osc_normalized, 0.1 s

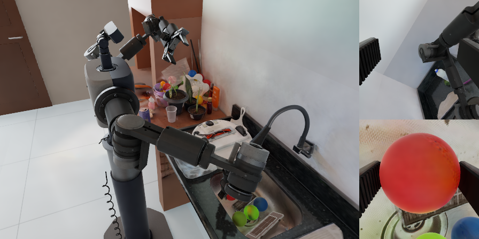R 474 -366 -106, 32 22 -92, 93 11 35, 68. L 239 -235 627, -14 -98 -11, -53 17 -83, 72. Camera -67 -994 902, 31 77 -56, 93 -37 0

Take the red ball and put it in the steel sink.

[0.002, -0.003, -0.001, -0.005, -0.002, 0.001, -0.63, 0.000, 0.000, 0.000, 0.000, 0.000, 0.000, -1.00]
